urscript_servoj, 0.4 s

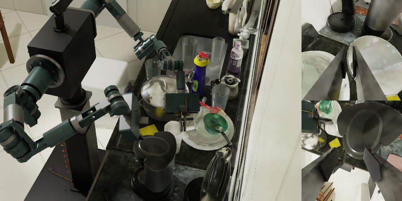R joints 25 36 3 -87 111 92 25, 520 -371 331, 23 31 -92, 25 -94 -25, 46. L joints -141 -104 147 -67 -46 56 6, 640 -137 132, 25 -73 -64, -92 -38 8, 8. Torso joints 157. Base. Head 0 52. Camera 848 -1367 1510, -20 69 -70, 96 28 0
servoj([0.4394, 0.6228, 0.0464, -1.5203, 1.9352, 1.6059, 0.4354]) # right
rq_move(108) # right
servoj([-2.4672, -1.8081, 2.5673, -1.1720, -0.8050, 0.9776, 0.1062]) # left
rq_move(230) # left
set_torso([0.157])
set_base([0.000, 0.000, 0.0000])
set_head([0.0006, 0.9079])

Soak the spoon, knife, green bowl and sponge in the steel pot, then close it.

rq_move(113) # right
rq_move(255) # left
set_head([-0.0001, 0.9061])
